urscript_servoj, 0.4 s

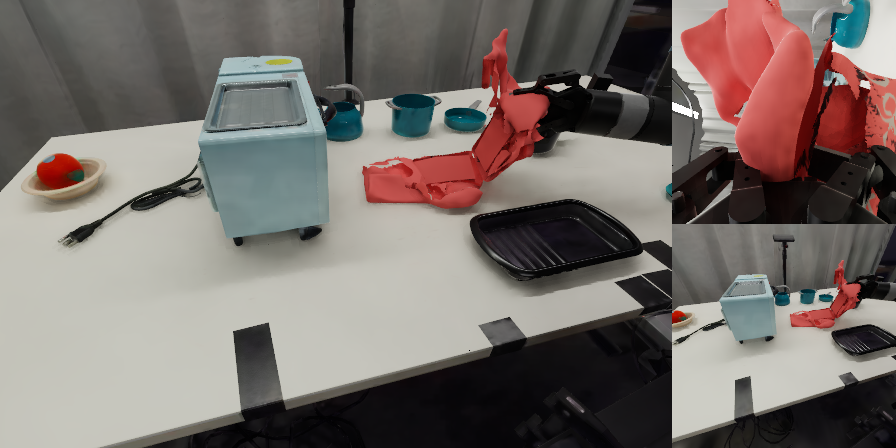R joints -229 -48 88 -22 -13 -110, 612 -137 173, 60 80 7, 7 3 -100, 20. Camera 150 406 405, 73 -28 -63, -38 -92 -3
servoj([-4.0025, -0.8302, 1.5281, -0.3757, -0.2252, -1.9264])
rq_move(196)

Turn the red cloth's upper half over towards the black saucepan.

servoj([-4.0067, -0.8004, 1.4937, -0.2875, -0.2381, -2.0168])
rq_move(254)
